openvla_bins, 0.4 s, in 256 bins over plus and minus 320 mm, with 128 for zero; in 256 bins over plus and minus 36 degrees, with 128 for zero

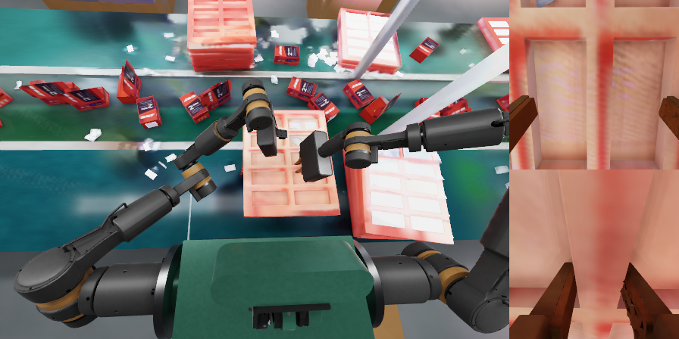R 159 -7 697, -30 30 91, 3 95 -30, 22. L 62 -91 676, 23 29 93, 2 95 -31, 72. Camera 857, 5 -31 -95

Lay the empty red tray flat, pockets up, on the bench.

128 128 128 128 128 128 0 129 129 130 128 128 128 225
